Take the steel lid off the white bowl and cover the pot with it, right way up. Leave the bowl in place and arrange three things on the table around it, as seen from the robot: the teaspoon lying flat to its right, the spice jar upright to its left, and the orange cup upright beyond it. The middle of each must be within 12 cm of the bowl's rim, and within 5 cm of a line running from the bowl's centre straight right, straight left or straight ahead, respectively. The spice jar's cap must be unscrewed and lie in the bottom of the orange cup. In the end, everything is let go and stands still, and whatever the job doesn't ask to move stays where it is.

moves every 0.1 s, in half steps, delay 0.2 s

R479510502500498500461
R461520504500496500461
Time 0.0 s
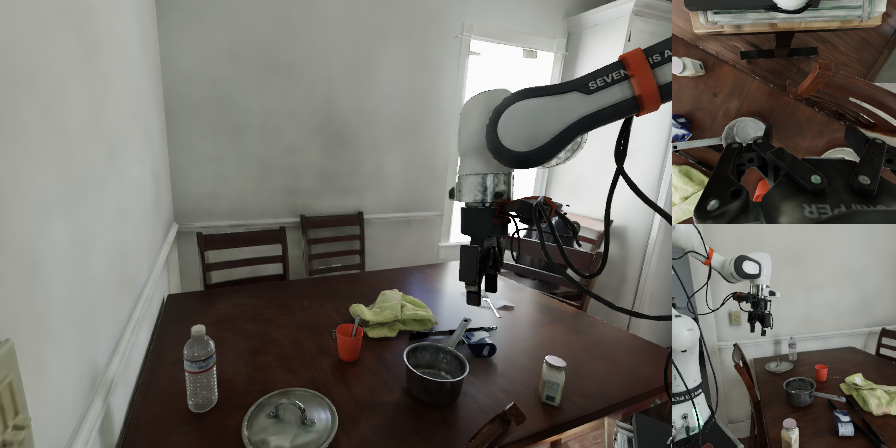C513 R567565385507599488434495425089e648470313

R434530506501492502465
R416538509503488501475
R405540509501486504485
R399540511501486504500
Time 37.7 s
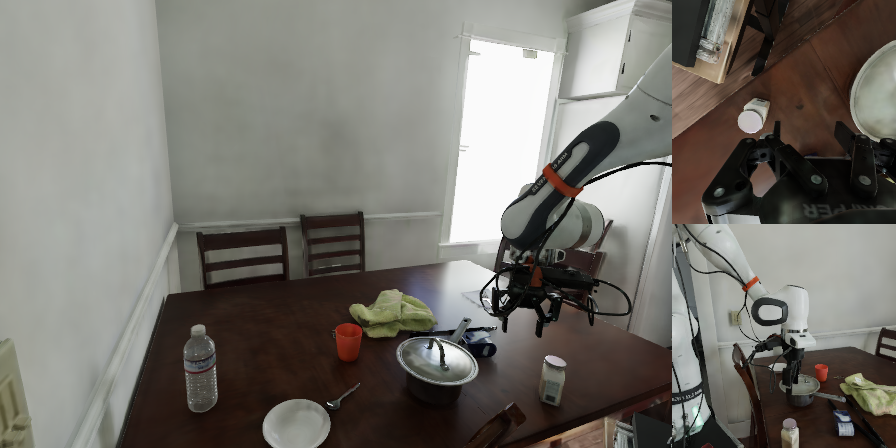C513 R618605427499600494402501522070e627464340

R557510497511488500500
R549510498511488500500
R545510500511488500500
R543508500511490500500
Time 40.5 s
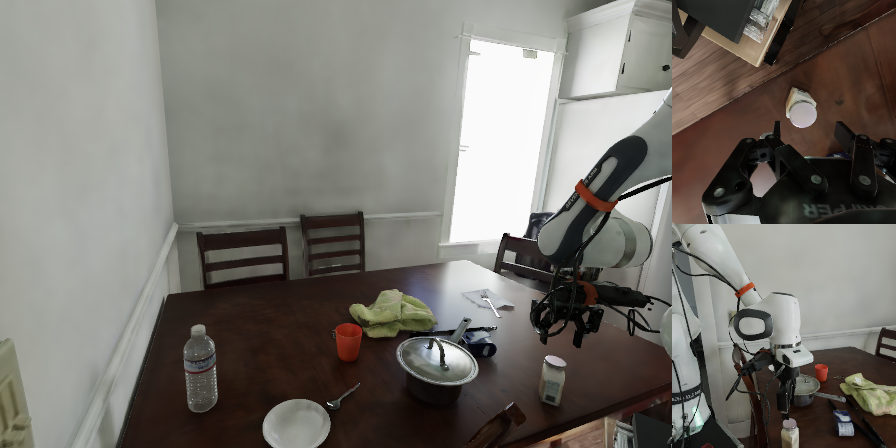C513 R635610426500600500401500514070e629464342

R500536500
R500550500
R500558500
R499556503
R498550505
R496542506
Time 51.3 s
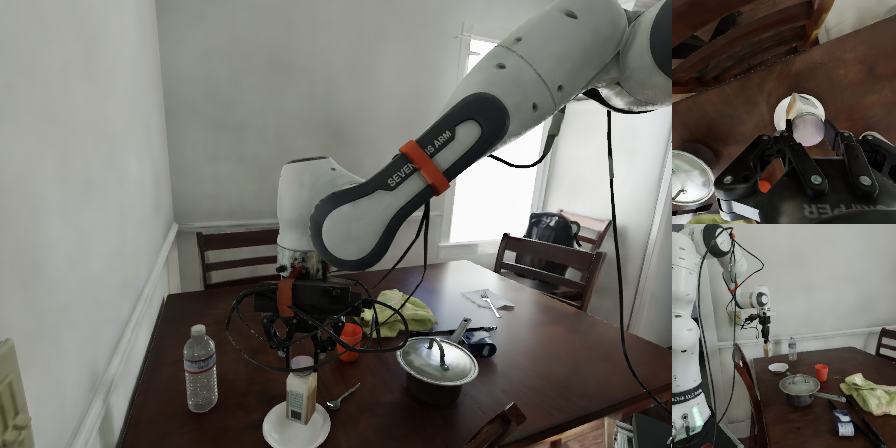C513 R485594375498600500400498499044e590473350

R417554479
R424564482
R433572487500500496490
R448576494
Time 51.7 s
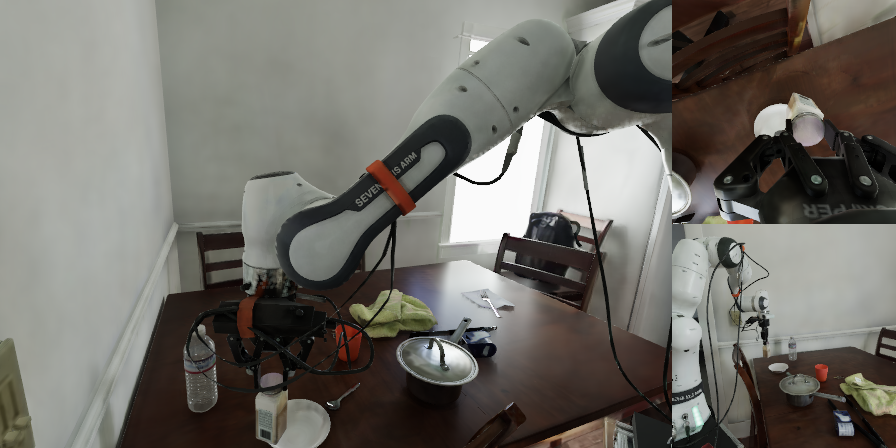C513 R474600370498600500400498497044e580480354

R459576499
R471554503
R476546505
R481540505
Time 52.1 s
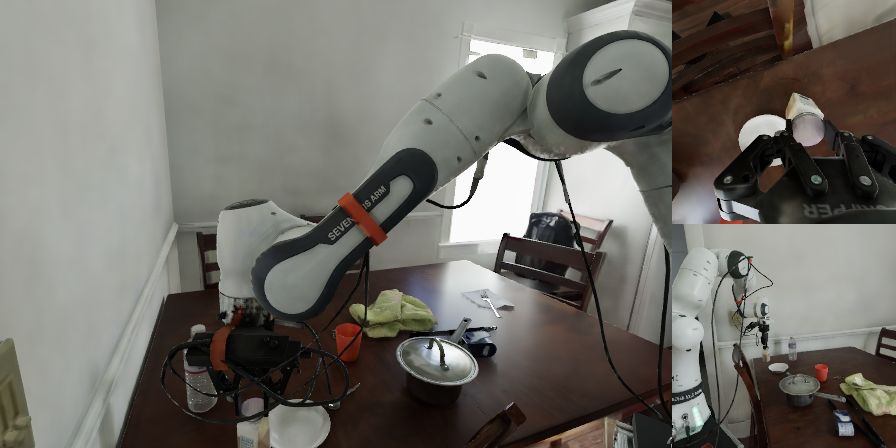C513 R468612368501600499400501497044e572488357

R485530506
R488532507
R490530506
R492526507
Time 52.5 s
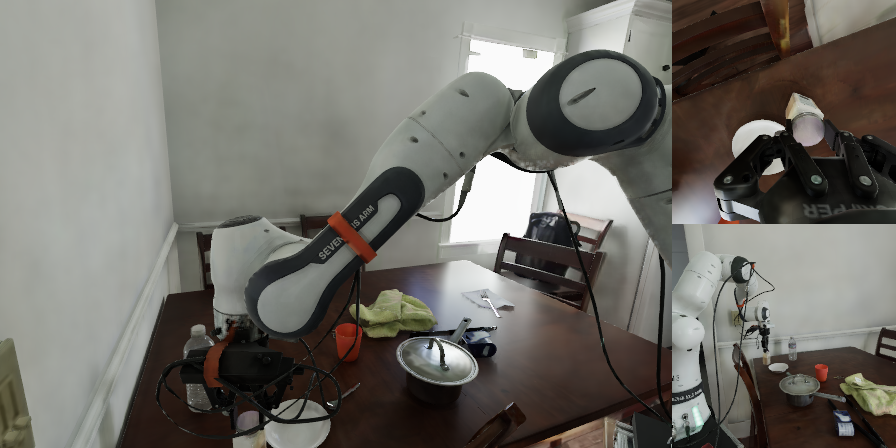C513 R467617368501600499400501497044e569491358

R492526507
R493524505
R493522505
R493522505
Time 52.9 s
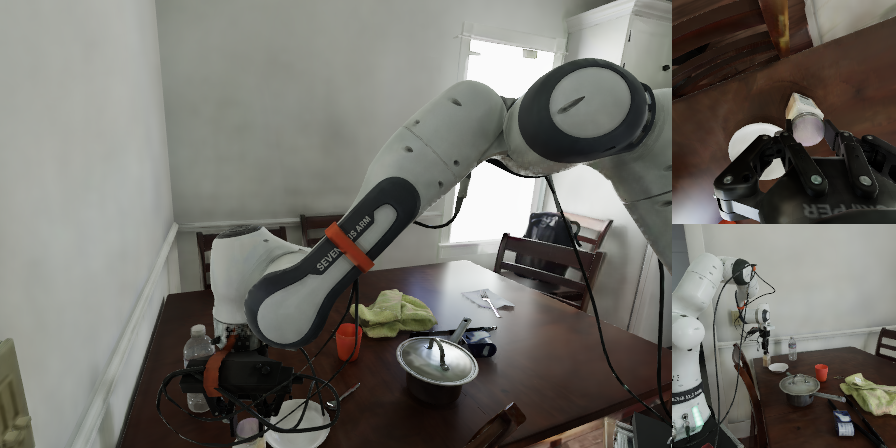C513 R467620369501600499400501497044e568493359

R494522507
R492518507
R494514507
R494514507
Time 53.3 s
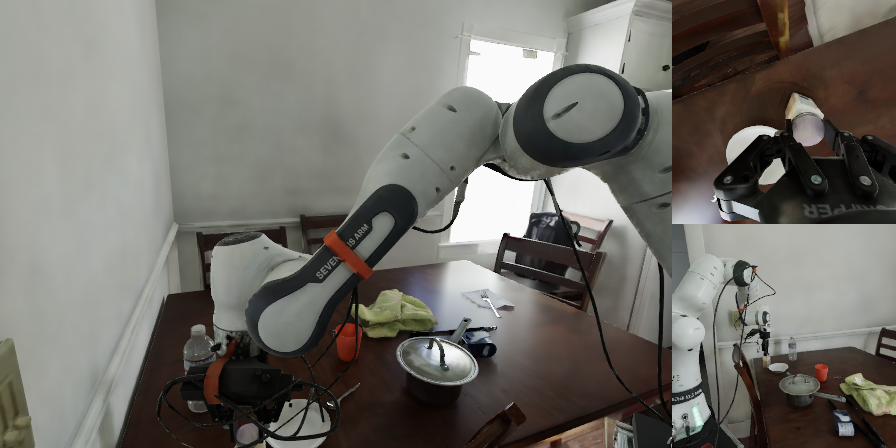C513 R466622368501600499400501497044e567493359

R496514506
R496514506
R496514506
R498514505
R500514504
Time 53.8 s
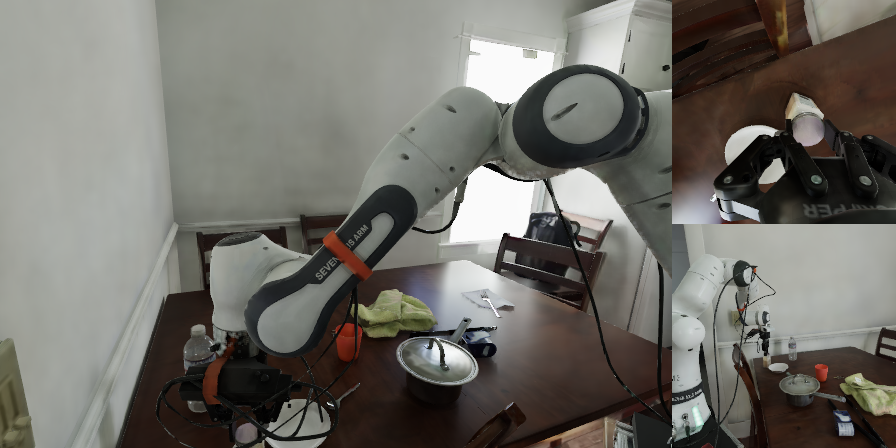C513 R466622369500600500400500497044e567494359

R503514503
R503514503
R505512502
R504512500
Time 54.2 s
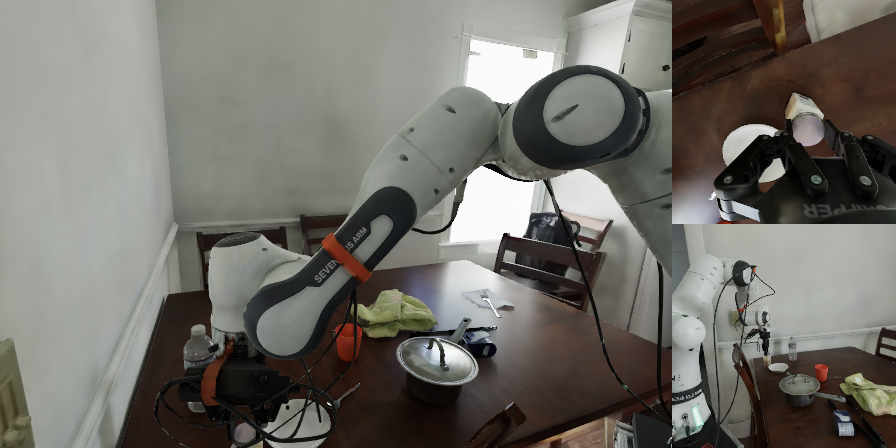C513 R465622369500600501400500496044e567494358

R504512500
R504512500
R504512500
R504512500
R504512500499454498490
R504512500499410498490
R506512498497374499490
R507512497497358497490
R507512497494352496490
R509514495494348496490
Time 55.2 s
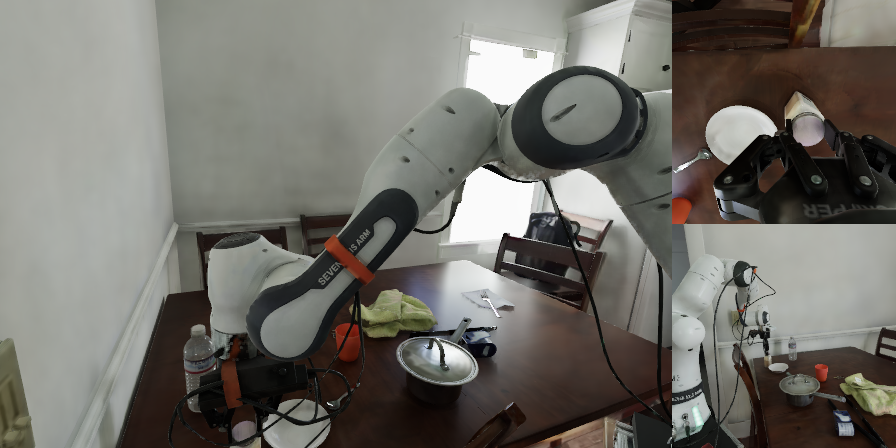C513 R465622370499600503418501442044e567494361

R510514492494346496490
R510514492496346495490
R512514491495354493490
R511514489495362493490
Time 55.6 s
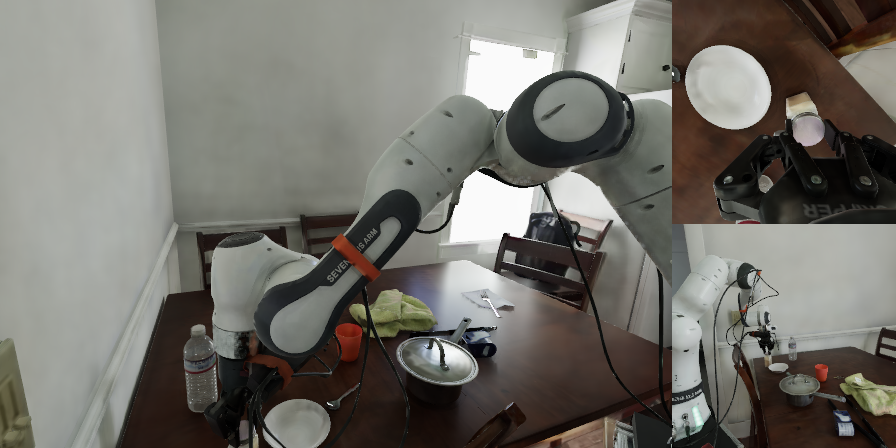C513 R464622371498600502480502402044e569496366

R511514489495380493490
R511514489495394493490
R512514487495412493490
R512514487495424493490
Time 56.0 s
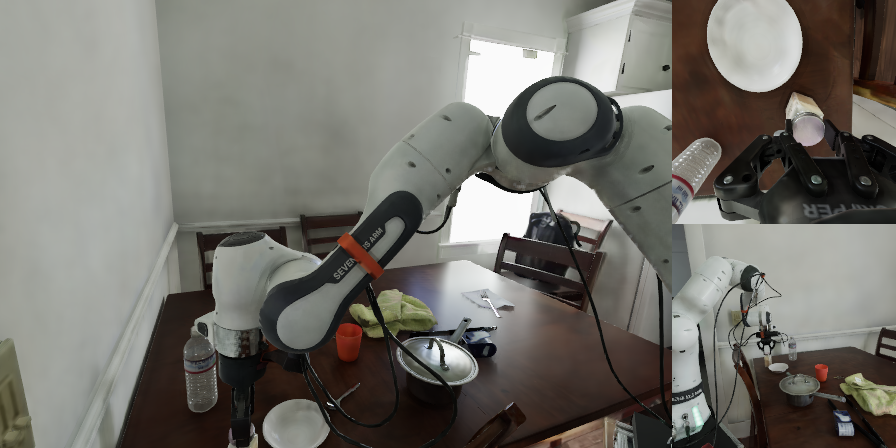C513 R464622371497600502537503407044e570497369

R515514488495440493490
R515514490495452493490
R518506491495466493490
R518498491495478491490
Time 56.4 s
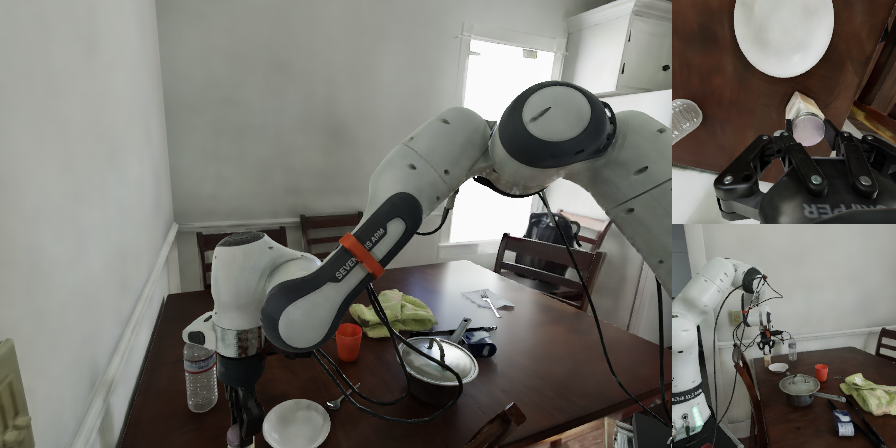C513 R464622370497600502559503419044e570498371

R519498493496486491532
R517498493497490493532
R518498495497490493532
R511494496498492494524
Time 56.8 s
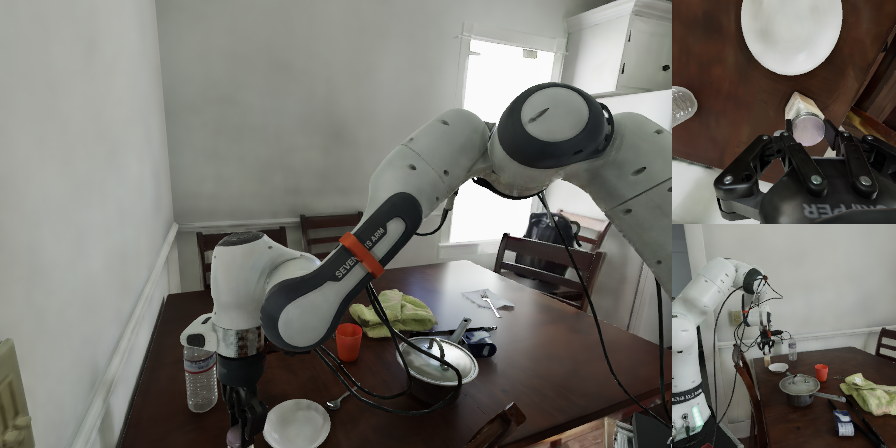C513 R464622370498600501564502423052e570499372

R508484499499492496514
R505478502499492498500
R503476503499494498500
R503480501
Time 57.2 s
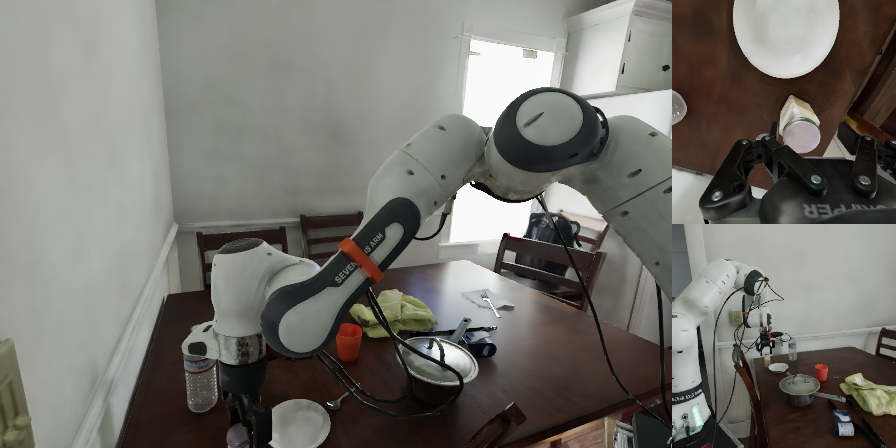C513 R465624369500600500566500425076e570500373

R504486500
R506492498
R506496498
R506498498
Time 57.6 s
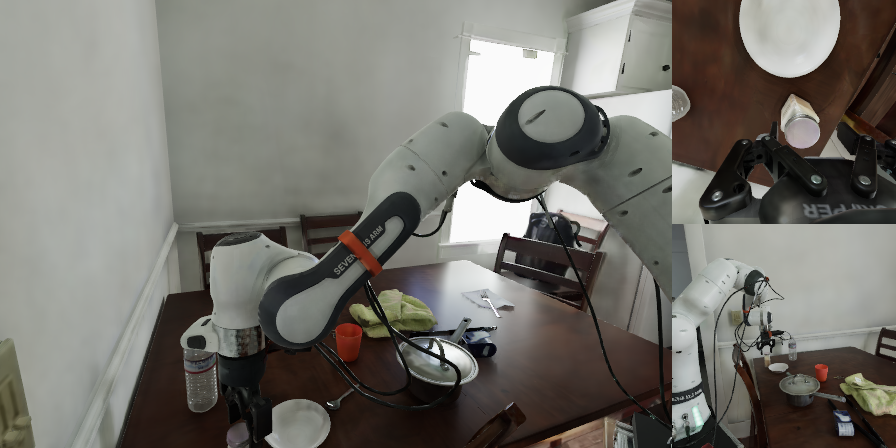C513 R465622370500600500567499426076e570499373

R506500498
R506500498
R506500498
R506500498
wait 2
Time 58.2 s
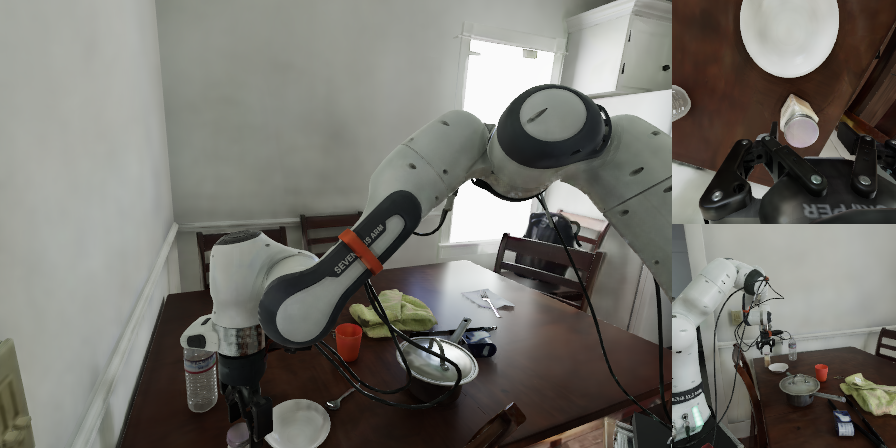C513 R466621369501600500567499426076e570499373

hold
hold
R499502503
R499502503
